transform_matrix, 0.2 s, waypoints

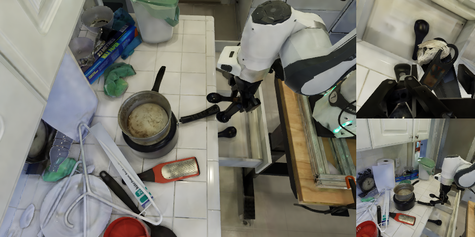R 357 32 119, -4 -2 -100, -45 89 0, 56. Camera 526 433 755, 3 -46 -89, -100 -7 0
matrix: -0.894 -0.446 -0.042 0.357 -0.446 0.895 -0.016 0.032 0.045 0.004 -0.999 0.119; gripper: 0.056

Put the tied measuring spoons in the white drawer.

matrix: -0.943 -0.334 -0.002 0.340 -0.334 0.943 -0.003 -0.054 0.003 -0.002 -1.000 0.105; gripper: 0.016
